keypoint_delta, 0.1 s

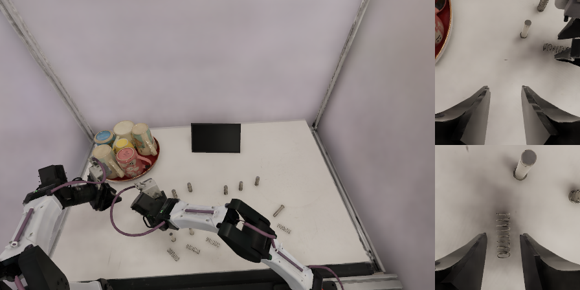R -247 828 385, -37 72 58, 84 -2 55, 39. L -379 710 403, 61 56 56, 69 -2 -73, 36. Camera 859, -2 75 66, 100 3 0

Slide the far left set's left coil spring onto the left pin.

R500515499505498504492498496 L500500500503500497497500503
